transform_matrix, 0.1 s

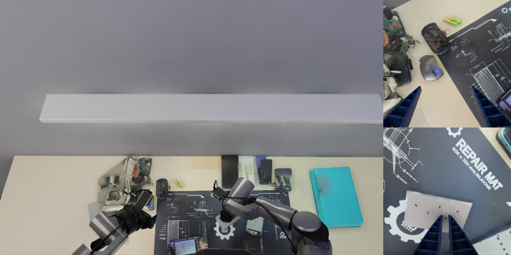R 374 -118 18, -1 1 -100, 72 -69 -1, 9. L 359 236 114, 47 -27 -84, -49 -87 0, 74. Camera 63 22 1362, 48 3 -87, 3 -100 -2
right matrix: 0.695 0.719 -0.009 0.374 0.719 -0.695 0.010 -0.118 0.001 -0.013 -1.000 0.018; gripper: 0.009
left matrix: 0.730 -0.494 0.473 0.359 -0.414 -0.870 -0.269 0.236 0.544 0.001 -0.839 0.114; gripper: 0.074

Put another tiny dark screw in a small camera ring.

right matrix: 0.695 0.719 -0.009 0.372 0.719 -0.695 0.010 -0.119 0.001 -0.013 -1.000 0.016; gripper: 0.000
left matrix: 0.729 -0.495 0.473 0.359 -0.415 -0.869 -0.269 0.236 0.544 -0.001 -0.839 0.114; gripper: 0.076
